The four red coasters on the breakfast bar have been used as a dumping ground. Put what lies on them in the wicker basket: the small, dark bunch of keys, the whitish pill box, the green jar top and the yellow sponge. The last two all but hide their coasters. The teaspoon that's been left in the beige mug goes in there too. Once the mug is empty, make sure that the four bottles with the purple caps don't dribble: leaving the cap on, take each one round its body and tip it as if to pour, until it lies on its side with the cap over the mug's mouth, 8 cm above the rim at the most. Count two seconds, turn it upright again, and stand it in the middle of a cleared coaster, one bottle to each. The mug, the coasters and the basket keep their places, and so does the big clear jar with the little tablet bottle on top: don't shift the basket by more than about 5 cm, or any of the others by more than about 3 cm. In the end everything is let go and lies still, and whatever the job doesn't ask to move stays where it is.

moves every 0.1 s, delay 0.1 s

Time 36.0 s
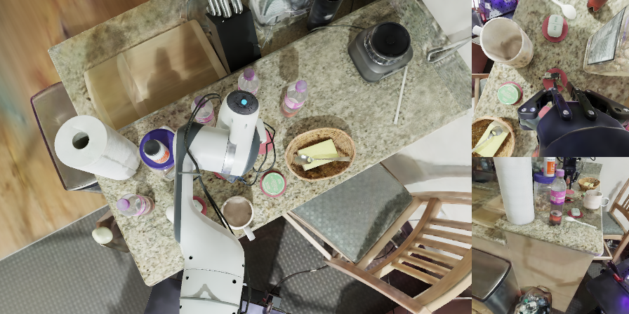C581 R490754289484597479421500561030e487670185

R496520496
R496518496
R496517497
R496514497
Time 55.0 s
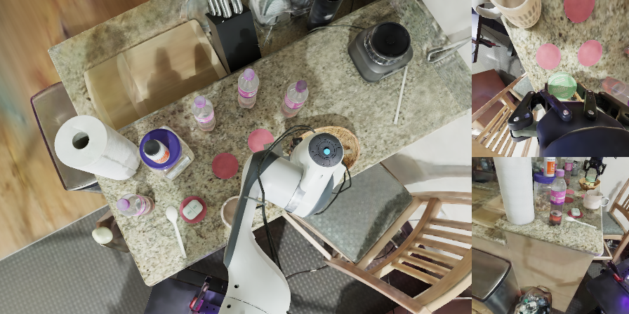C581 R546748284500600503483497598070e495661174

R527510517497495500490
R521509514497495500490
R515508510497497500490
R509505506497498501490
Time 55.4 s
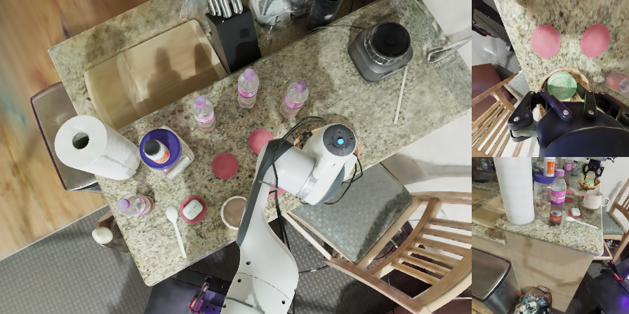C581 R555755289501600502477498597070e498668182

R505502504
R503499501
R502497500
R501496499
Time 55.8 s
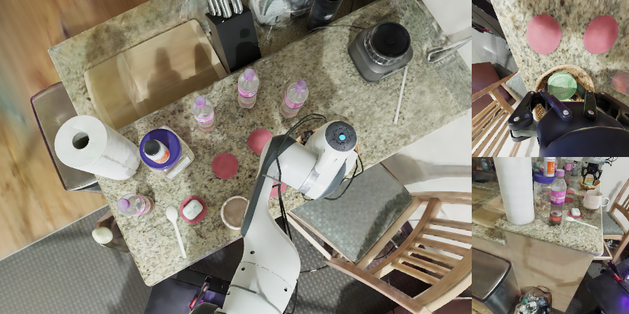C581 R556760291500600501476499597070e500672185

R500496498
R500497498
R500498498
R500498498
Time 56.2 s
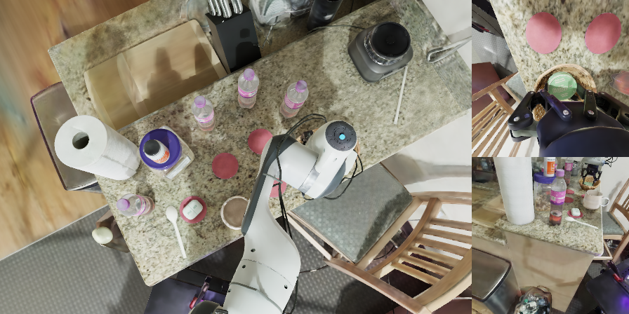C581 R557762291500600500476500597070e500673186

R500497498
R500497498
R500497498
R500497498
R500497498
R500497498
R500497498
R500497498
R499497498
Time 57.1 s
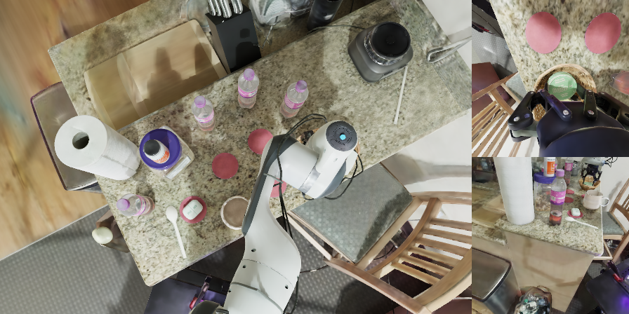C581 R557762291500600501476499597070e500673186

R499497498
R500498498
R500498499
R501498499
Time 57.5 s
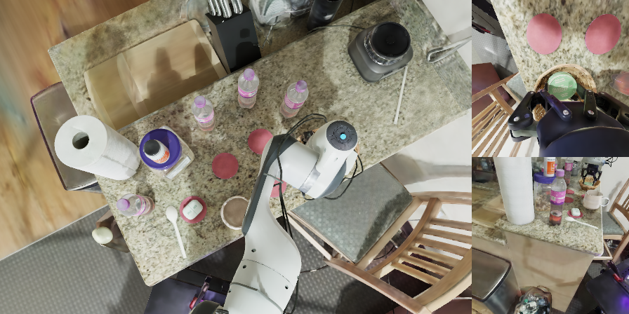C581 R556761291499600500476500597070e501673186

R501498500
R501498500
hold
hold
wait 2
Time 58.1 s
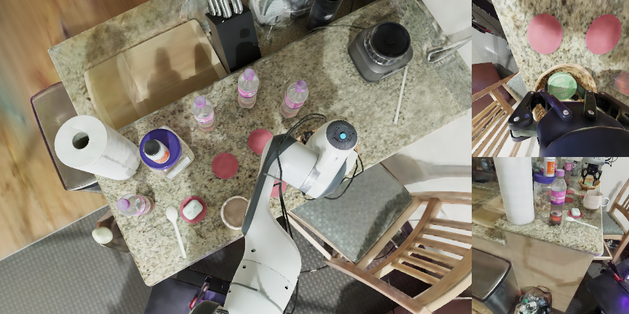C581 R557761290499600500476500597070e501673186

R500499500500500500514
R500499500500500500514
R500499500500500500514
R500499500500500500509
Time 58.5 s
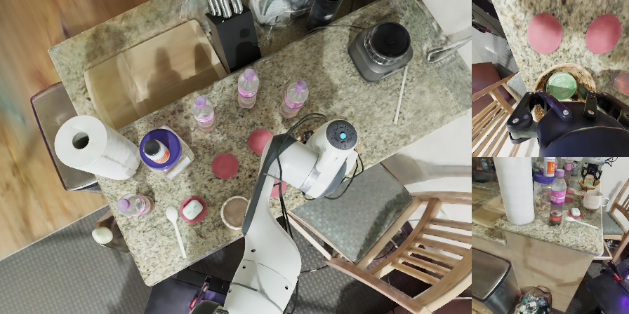C581 R557761291500600500476500597079e501673186

R500491499
R500483499
R496475497
R492469495500499500500
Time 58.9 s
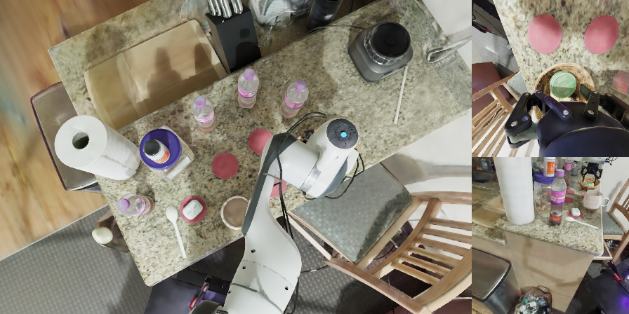C581 R557759291500600499475501597084e500672186

R480468488500497500500
R469470483500495501500
R468477482500495501500
R462483477499495501482
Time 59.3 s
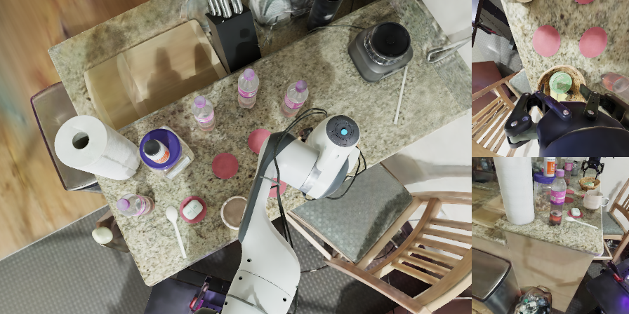C581 R553750290500600499473501596084e499669183

R458488473499494501482
R454489470499494501485
R450490468499493501494
R449490467499493501500
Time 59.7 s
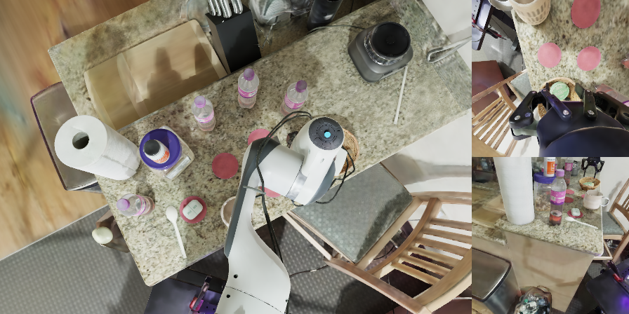C581 R543745285500600498467502594065e495663177

R449492467499493501500
R450494467500492501500
R451496468500492501500
R451497468500492501500
